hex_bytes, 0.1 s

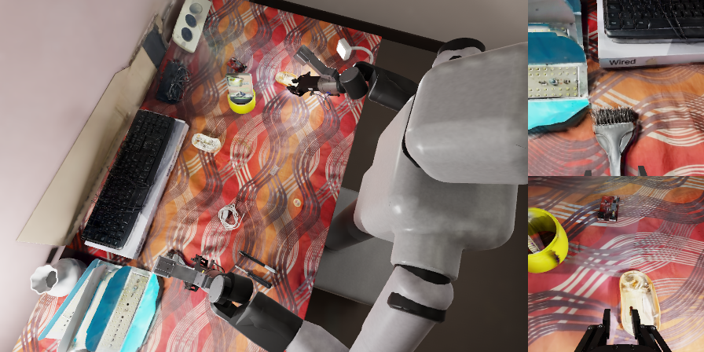R 98 986 644, -61 68 41, 56 0 83, 24. L -216 987 21, -53 83 18, 31 0 95, 56. Camera 1025, 0 95 30, 100 0 0

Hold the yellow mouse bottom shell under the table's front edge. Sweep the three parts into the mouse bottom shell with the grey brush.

7F77FF81C800800800AA67FF7FA81680F7FE80A751
